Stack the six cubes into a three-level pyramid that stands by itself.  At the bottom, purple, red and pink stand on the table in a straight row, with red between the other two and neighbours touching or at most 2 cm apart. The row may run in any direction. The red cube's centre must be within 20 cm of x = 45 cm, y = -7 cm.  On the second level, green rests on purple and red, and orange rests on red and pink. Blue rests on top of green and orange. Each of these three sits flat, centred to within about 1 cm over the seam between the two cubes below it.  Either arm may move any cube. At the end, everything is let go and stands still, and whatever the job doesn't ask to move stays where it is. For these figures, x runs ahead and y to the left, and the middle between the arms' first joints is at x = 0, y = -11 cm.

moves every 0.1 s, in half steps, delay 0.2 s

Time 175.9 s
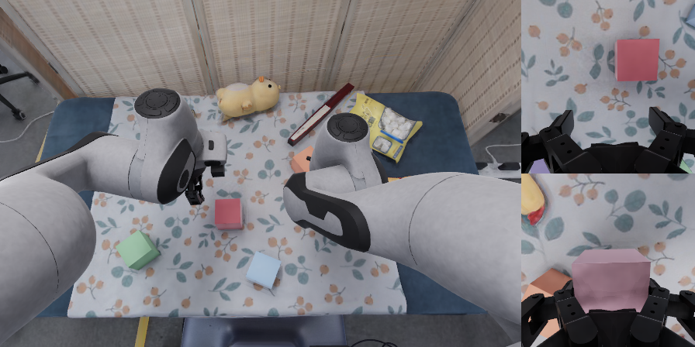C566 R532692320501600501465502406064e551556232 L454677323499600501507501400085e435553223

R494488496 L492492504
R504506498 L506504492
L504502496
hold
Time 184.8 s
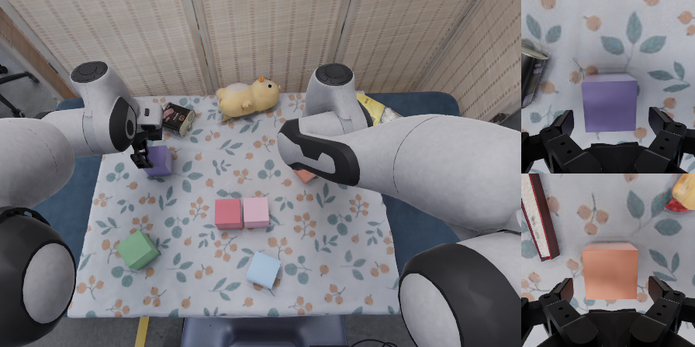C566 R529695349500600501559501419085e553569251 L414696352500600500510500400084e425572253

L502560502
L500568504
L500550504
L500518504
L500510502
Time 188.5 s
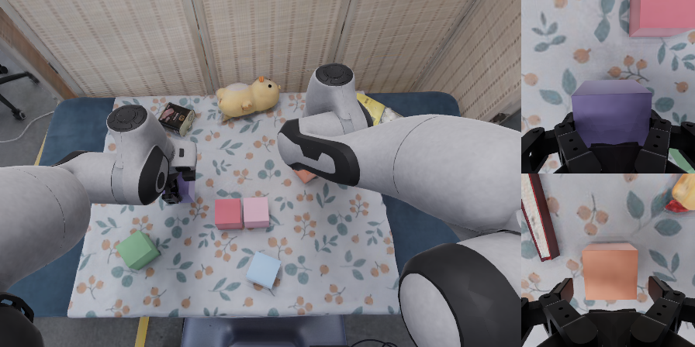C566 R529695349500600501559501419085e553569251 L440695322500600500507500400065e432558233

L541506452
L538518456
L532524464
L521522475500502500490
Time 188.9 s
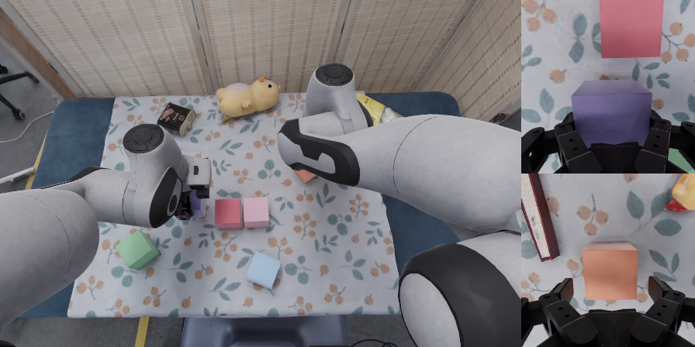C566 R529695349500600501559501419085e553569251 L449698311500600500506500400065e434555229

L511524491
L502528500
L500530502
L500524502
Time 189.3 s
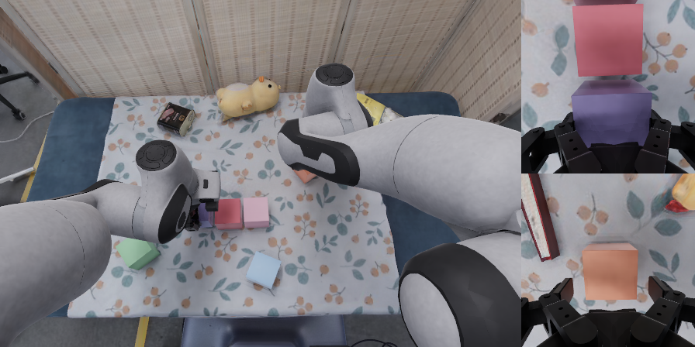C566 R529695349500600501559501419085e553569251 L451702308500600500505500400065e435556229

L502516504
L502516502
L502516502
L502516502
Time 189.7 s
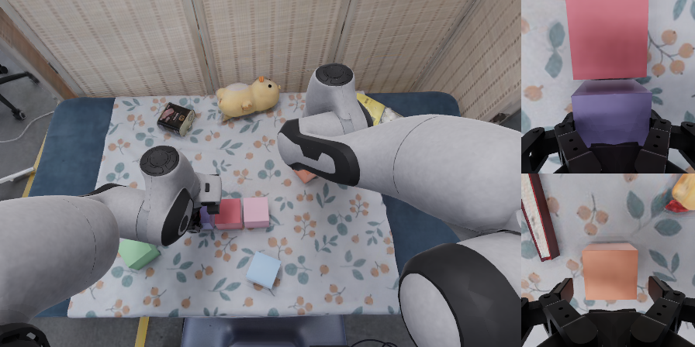C566 R529695349500600501559501419085e553569251 L451706308500600500505500400065e435558233

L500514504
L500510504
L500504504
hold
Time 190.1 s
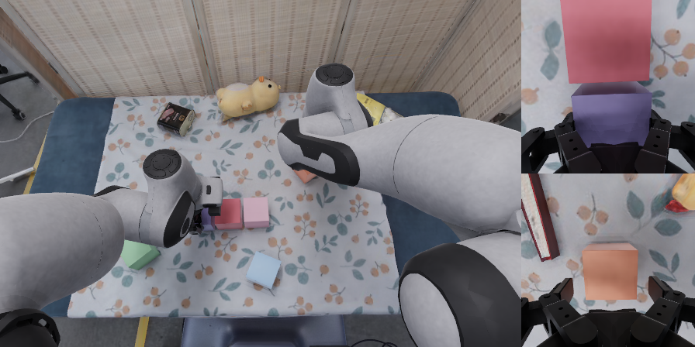C566 R529695349500600501559501419085e553569251 L451708308500600500505500400065e436558235

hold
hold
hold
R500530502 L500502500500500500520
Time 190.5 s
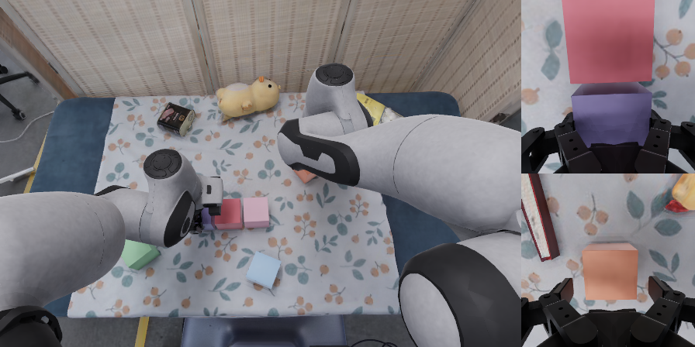C566 R529695349500600501559501419085e553569252 L451708308500600500505500400065e436559235

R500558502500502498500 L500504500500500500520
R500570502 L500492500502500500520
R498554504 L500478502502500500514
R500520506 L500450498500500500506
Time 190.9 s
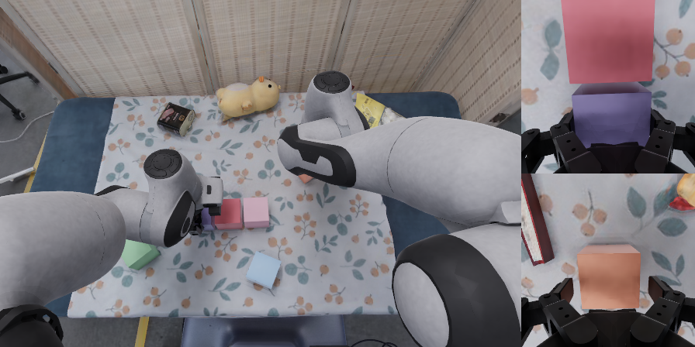C566 R529706348501600501558500419085e553572255 L452707309500600501505501400082e436557233

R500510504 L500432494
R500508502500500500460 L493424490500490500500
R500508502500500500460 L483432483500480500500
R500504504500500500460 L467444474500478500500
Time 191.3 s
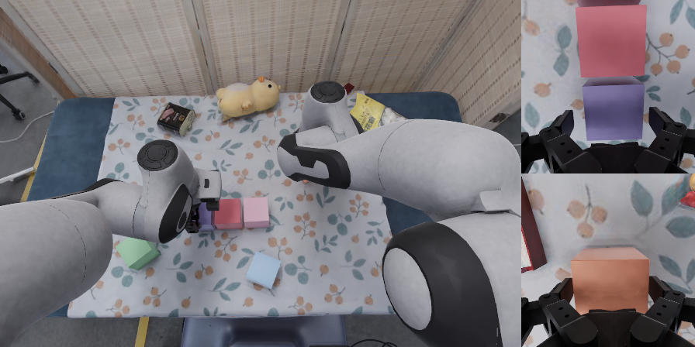C566 R529708348501600501558500419078e552574257 L451694308500600501510501401085e434554223

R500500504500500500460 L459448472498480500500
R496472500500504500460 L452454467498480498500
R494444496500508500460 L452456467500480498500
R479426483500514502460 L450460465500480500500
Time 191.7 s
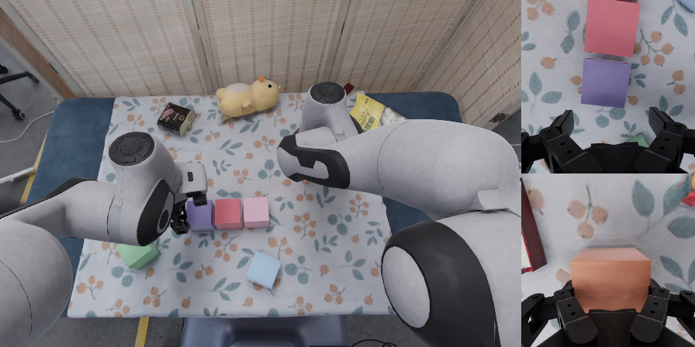C566 R529707349501600501557501418064e552573256 L443685304500600500524500403085e432550212

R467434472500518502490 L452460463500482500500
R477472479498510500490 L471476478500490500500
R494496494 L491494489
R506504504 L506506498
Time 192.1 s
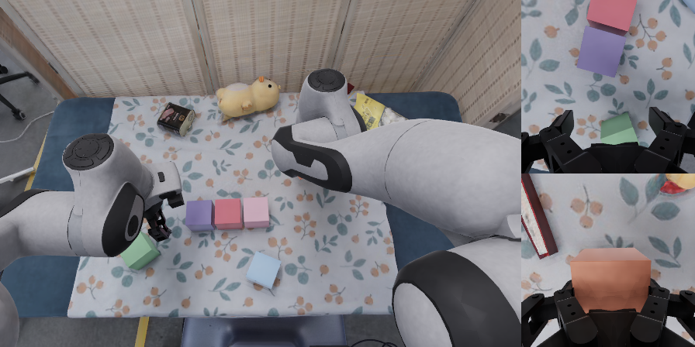C566 R524695345501600501549501413064e551568250 L434677299500600501536501407085e430549202

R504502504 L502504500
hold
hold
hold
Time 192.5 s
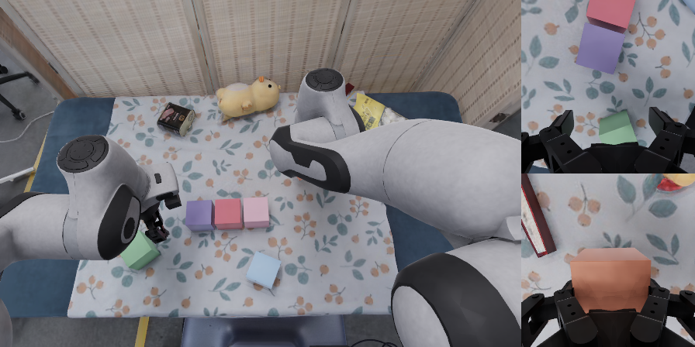C566 R524695346501600501549500413064e550567249 L434678299500600500536501407085e430549200

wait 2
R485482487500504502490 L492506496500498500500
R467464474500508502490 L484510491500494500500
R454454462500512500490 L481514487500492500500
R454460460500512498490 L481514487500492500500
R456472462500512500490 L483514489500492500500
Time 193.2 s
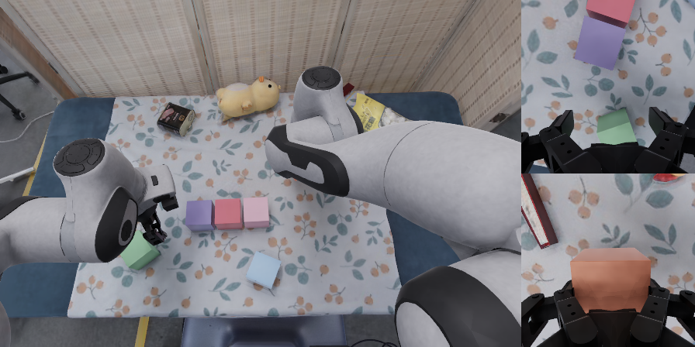C566 R519689342500600501545501411064e549564246 L432680297500600500539500408085e430549200

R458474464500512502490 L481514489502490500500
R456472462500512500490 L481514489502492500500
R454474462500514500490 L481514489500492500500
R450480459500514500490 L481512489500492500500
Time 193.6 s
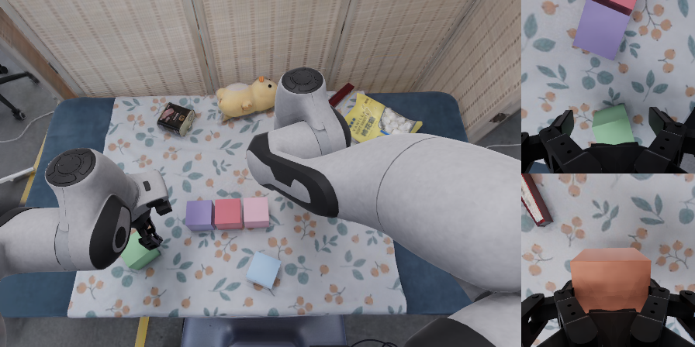C566 R509682333500600501536501407064e547560238 L427683294500600501545500411085e430549200

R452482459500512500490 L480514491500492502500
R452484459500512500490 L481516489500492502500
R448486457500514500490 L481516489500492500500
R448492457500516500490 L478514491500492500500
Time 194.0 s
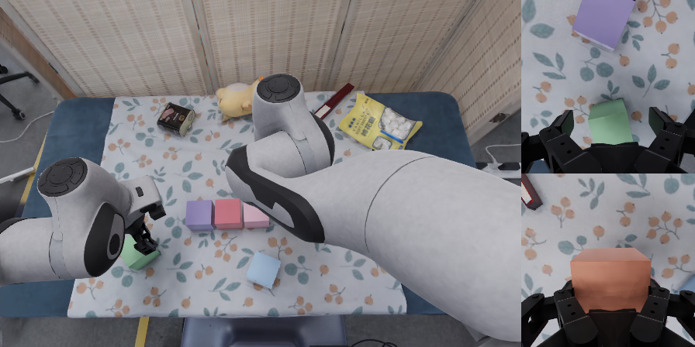C566 R500678326501600501528501404064e545557233 L424685292500600500550500413085e429549201

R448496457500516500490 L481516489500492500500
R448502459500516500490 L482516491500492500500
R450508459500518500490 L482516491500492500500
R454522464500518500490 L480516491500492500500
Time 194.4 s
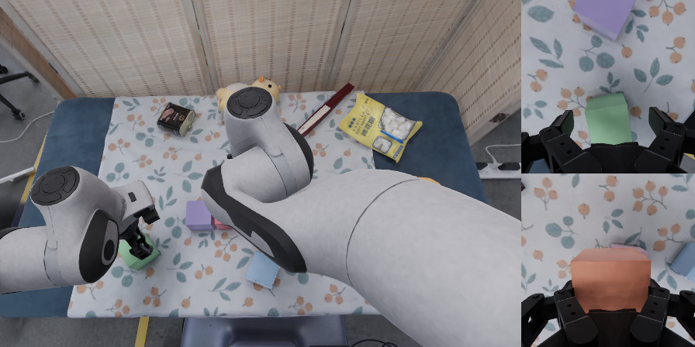C566 R489677318501600501517501402064e542556229 L420688290500600500555500416085e429549202

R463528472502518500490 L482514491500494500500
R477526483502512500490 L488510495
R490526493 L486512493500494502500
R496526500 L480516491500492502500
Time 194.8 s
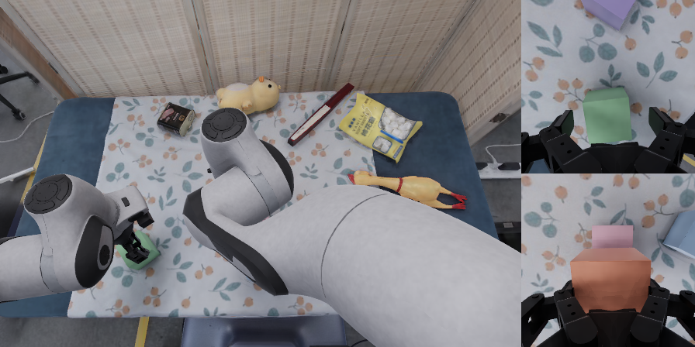C566 R481682311501600501506501400064e540557230 L416691288500600500559500419085e428549203

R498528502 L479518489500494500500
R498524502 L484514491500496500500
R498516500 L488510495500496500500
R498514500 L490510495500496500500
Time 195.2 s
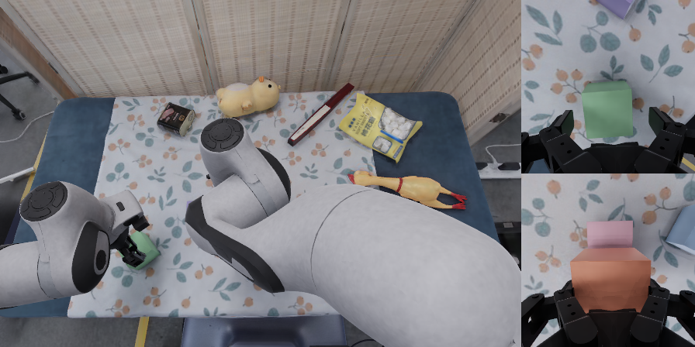C566 R481687311501600501506501400064e539558232 L413693286500600500562500422085e427549204

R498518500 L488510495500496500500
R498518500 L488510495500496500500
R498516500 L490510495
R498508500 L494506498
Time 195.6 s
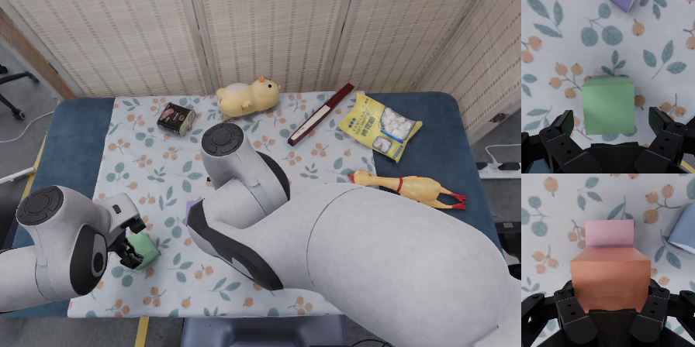C566 R480689311501600501506501400064e539558233 L411695285500600500564500423085e427549205

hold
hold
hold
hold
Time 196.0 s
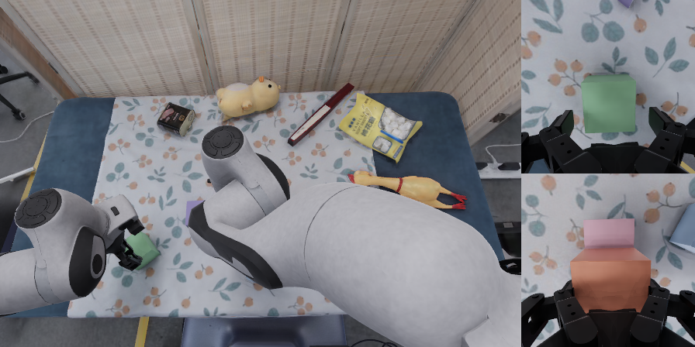C566 R480690311501600501506501400064e538559234 L410695284500600500564500423085e427549206

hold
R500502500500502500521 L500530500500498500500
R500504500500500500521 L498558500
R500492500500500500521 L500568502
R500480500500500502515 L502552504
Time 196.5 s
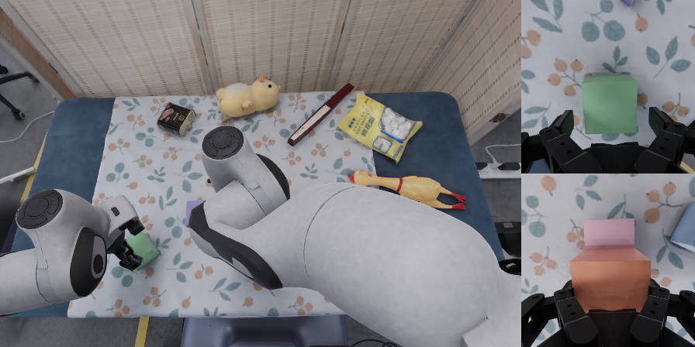C566 R480690311501600501505501400070e538559233 L410701284500600500565500424085e426550210

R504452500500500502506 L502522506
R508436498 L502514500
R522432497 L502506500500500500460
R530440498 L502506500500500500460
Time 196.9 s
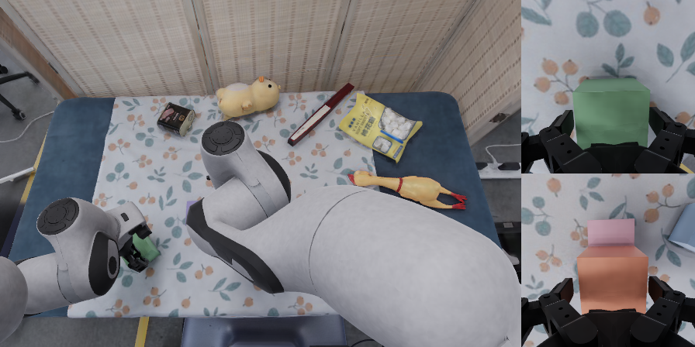C566 R481683311500600502505502400085e540557229 L410708284500600500565500424085e425553221

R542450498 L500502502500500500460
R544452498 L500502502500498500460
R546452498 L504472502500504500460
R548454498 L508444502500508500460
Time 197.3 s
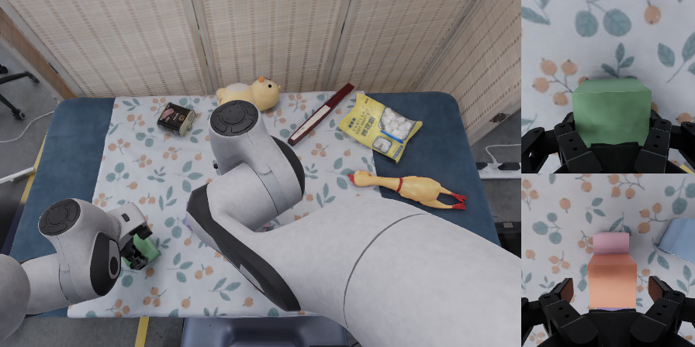C566 R488671312500600502505502400085e543553221 L410708285500600500565501424065e425552219

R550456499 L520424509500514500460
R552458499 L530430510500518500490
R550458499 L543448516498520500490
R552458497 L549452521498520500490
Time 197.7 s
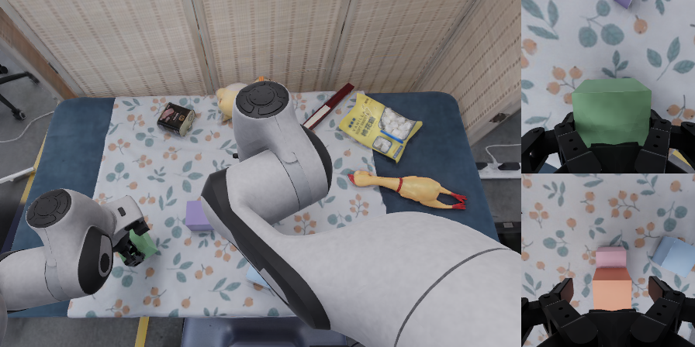C566 R499662312501600502505502400085e547551213 L413696286500600501557501418065e427550209

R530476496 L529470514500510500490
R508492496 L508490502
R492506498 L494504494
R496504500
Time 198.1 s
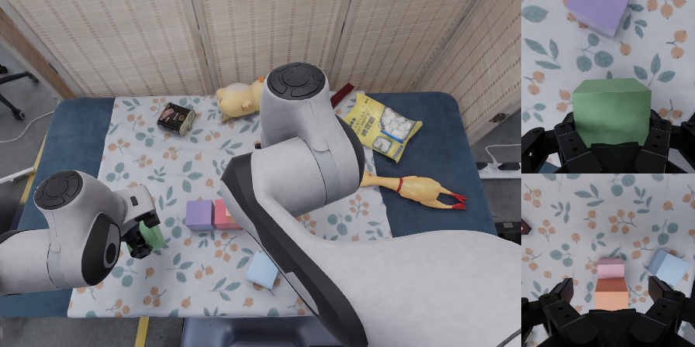C566 R506656312501600502505502400085e549550208 L420690289499600500550501413065e428549203

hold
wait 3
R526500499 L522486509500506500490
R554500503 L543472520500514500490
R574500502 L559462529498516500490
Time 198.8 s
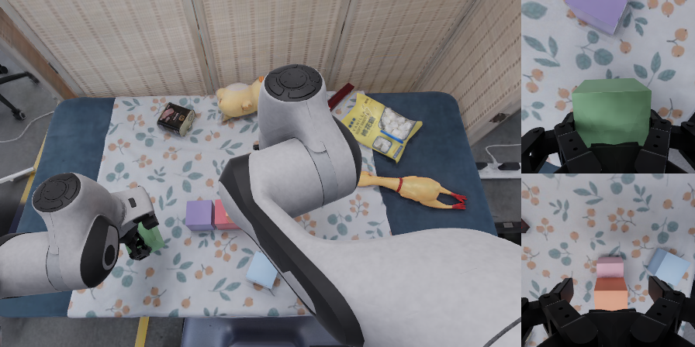C566 R506657312500600501505501400085e549550207 L420690289499600501549501413065e429549202

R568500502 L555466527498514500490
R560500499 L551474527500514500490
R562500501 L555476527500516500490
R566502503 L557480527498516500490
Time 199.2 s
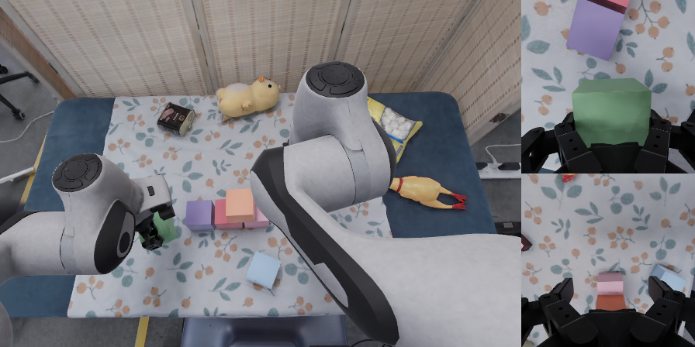C566 R522656313500600501505501400085e551549205 L434682296499600501536501407065e430549202

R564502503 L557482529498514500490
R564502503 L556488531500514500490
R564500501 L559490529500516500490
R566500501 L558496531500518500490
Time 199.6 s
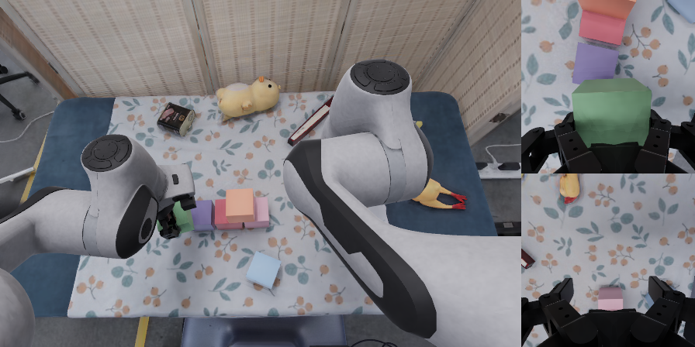C566 R534656313500600501505501400085e553549203 L445679301500600501527501404065e432549204

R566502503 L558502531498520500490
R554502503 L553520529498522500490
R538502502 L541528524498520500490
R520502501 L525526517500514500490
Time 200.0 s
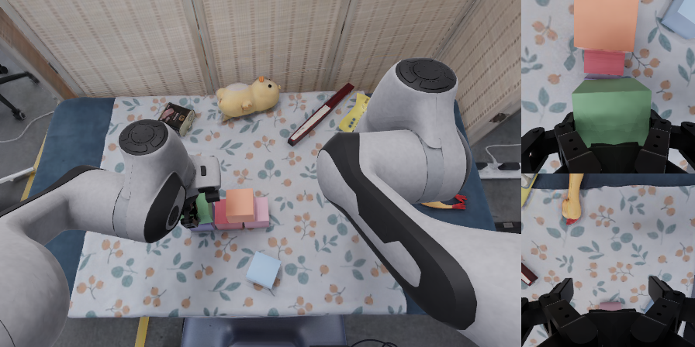C566 R547656314500600501505501400085e554549202 L457679306500600500512500401065e434550210

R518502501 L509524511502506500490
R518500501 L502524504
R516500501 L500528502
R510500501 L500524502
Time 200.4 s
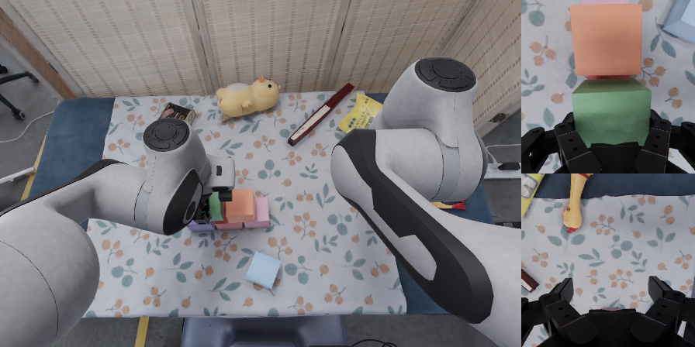C566 R551656314500600501505501400085e555549202 L461684309500600500506500400065e436552217

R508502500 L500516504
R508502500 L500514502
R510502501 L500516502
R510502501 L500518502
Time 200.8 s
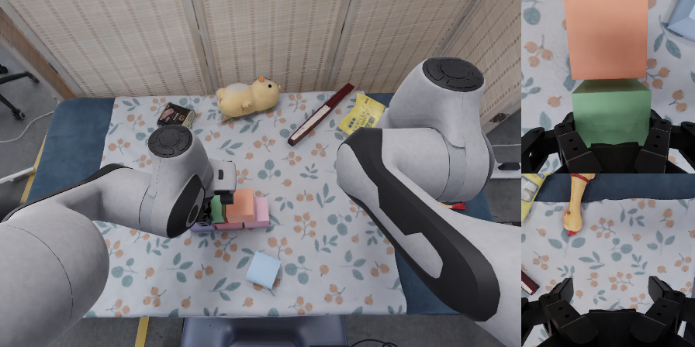C566 R553656314500600501505501400085e555549202 L461688309500600500506500400065e436552220

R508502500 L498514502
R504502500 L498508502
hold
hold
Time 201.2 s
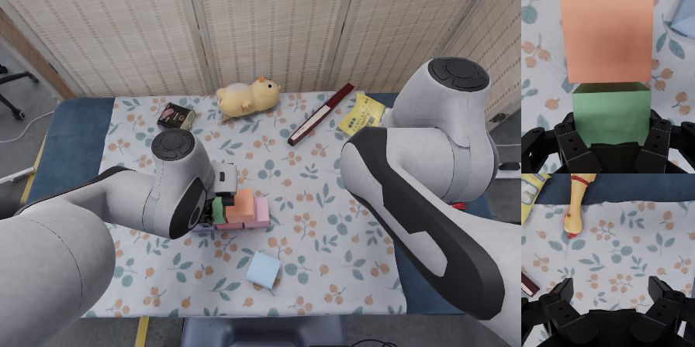C566 R554656314500600501505501400085e555549202 L461691309500600500506500400065e436553222

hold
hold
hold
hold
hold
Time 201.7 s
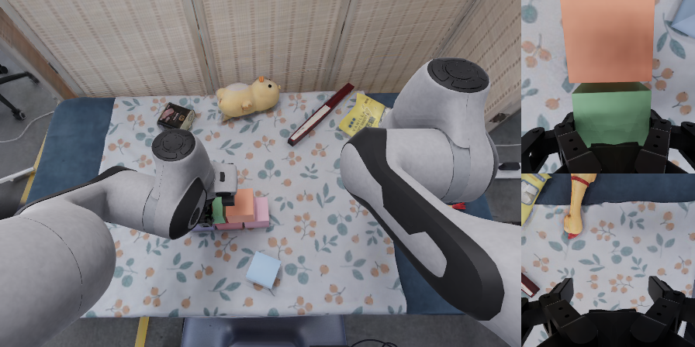C566 R554657314500600501505501400085e555549202 L461691309500600501506501400065e436553222

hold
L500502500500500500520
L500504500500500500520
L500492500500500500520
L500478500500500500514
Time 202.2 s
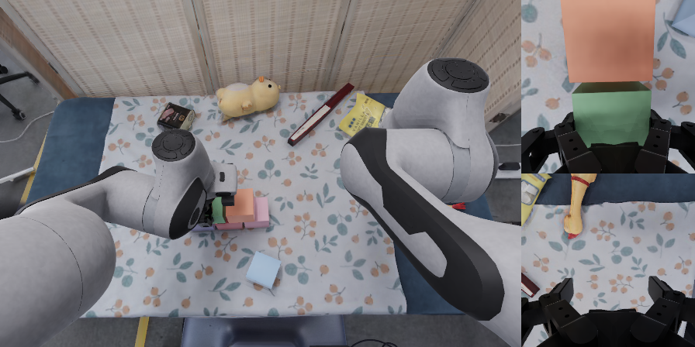C566 R554657314500600501505501400085e555549202 L461691309500600501506501400071e436553221

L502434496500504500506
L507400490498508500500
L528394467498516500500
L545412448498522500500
